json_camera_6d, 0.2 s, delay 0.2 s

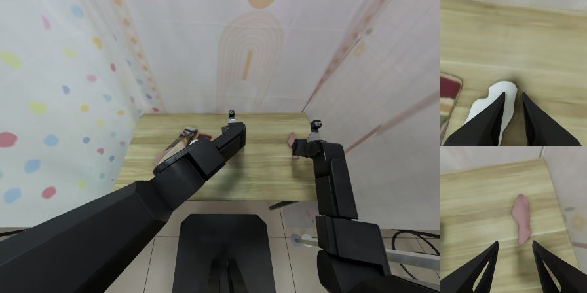R 347 3 606, 8 -7 99, 99 12 -7, 57. L 58 -56 728, -2 7 100, 100 -9 3, 30. Base. Camera 629, 0 -50 -87
{"right": {"position": [0.347, 0.003, 0.606], "rotation": [0.115, -0.990, -0.079, 0.990, 0.121, -0.074], "gripper": 0.057}, "left": {"position": [0.058, -0.056, 0.728], "rotation": [-0.087, -0.994, 0.068, 0.996, -0.085, 0.028], "gripper": 0.030}, "base": [0.000, 0.000, 0.000]}

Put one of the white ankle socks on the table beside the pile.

{"right": {"position": [0.346, 0.003, 0.606], "rotation": [0.115, -0.990, -0.078, 0.990, 0.120, -0.073], "gripper": 0.058}, "left": {"position": [0.058, -0.049, 0.731], "rotation": [-0.084, -0.993, 0.083, 0.996, -0.081, 0.032], "gripper": 0.031}, "base": [0.000, 0.000, 0.000]}
